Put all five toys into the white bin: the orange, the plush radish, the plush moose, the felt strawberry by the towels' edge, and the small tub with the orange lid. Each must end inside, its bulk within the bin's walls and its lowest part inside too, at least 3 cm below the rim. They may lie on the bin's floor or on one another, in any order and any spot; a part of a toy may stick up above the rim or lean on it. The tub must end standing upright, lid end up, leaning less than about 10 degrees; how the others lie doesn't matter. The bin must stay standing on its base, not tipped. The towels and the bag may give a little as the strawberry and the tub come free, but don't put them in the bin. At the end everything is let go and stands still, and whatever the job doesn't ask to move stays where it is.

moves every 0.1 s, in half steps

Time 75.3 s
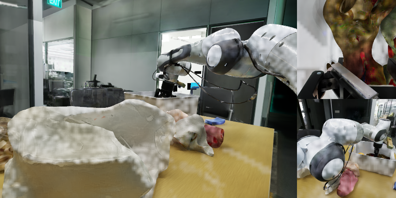C507 R522551515481597512571522433075e571486392

R500380454499502487500
R491370439498504486500
R485368424497504484500
R483372416497504482500
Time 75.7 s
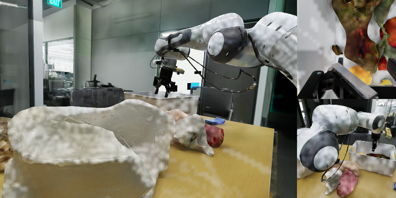C507 R518532508487598512572518433075e569477388

R489388420497504484500
R495404428496504486500
R502432443497504488500
R508454457496506491500
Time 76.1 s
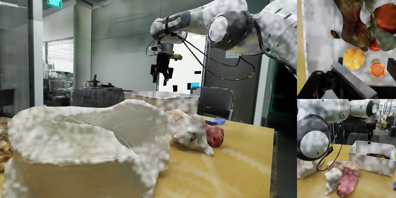C507 R515516499493599512573514433075e567470382

R510480474498504494500
R513494486498504496500
R514502492
R512504493
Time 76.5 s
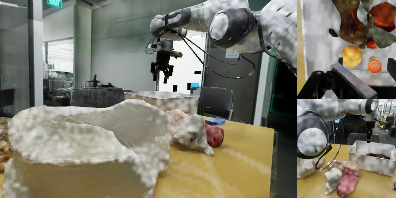C507 R515514497494599511572512432075e567468381

R509502492
R509502492
R507500491
R504500494
